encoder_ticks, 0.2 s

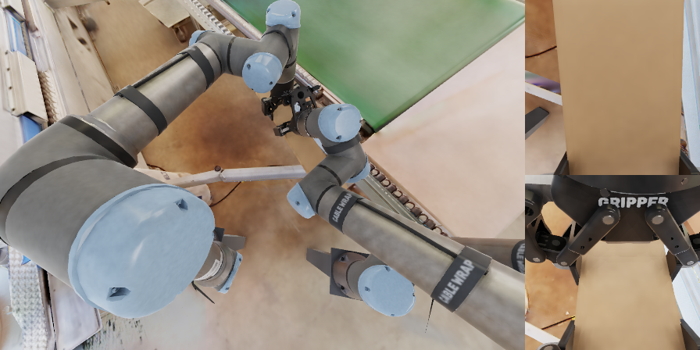R joints -39 -88 -127 -16 79 12, 484 10 237, 53 37 -76, 57 -82 0, 82. L joints -103 -103 -90 -78 89 -49, 527 41 234, -2 -1 -100, 58 -82 0, 82. Camera 80 -4 773, 33 13 -94, 16 -98 -8
1609,1049,600,1865,2952,2188,82,873,875,1025,1158,3061,1494,82

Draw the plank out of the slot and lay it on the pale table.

1609,1049,600,1865,2952,2188,62,873,875,1025,1158,3061,1494,88
